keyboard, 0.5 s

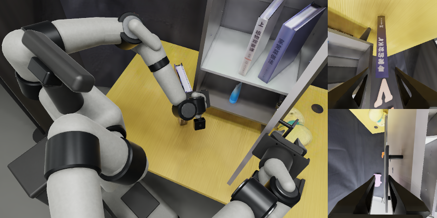R 307 541 280, 60 35 72, -77 0 64, 32. L 110 810 595, -15 74 65, -98 -1 -22, 62. Camera 1064, 0 83 56, 100 -1 0

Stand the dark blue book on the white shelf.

R> x1 L> a5 f4 w23 i2
